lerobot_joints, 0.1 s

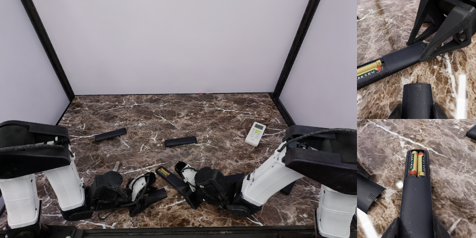R joints 74 110 34 39 14 9, 181 -16 14, 49 65 -57, 80 -60 0, 37. L joints -65 110 13 70 0 1, 146 76 12, 36 -81 -46, -92 -40 0, 36. Camera -174 -20 663, 73 3 -68, 4 -100 -1
{"right_j1.pos": 73.6, "right_j2.pos": 109.9, "right_j3.pos": 34.4, "right_j4.pos": 38.9, "right_j5.pos": 13.9, "right_j6.pos": 9.3, "right_grip.pos": 39, "left_j1.pos": -64.9, "left_j2.pos": 110.0, "left_j3.pos": 12.6, "left_j4.pos": 69.9, "left_j5.pos": 0.5, "left_j6.pos": 1.3, "left_grip.pos": 38}

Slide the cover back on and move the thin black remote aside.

{"right_j1.pos": 73.3, "right_j2.pos": 106.2, "right_j3.pos": 35.6, "right_j4.pos": 29.5, "right_j5.pos": 12.6, "right_j6.pos": 7.5, "right_grip.pos": 0, "left_j1.pos": -64.9, "left_j2.pos": 110.0, "left_j3.pos": 12.6, "left_j4.pos": 69.9, "left_j5.pos": 0.5, "left_j6.pos": 1.3, "left_grip.pos": 32}
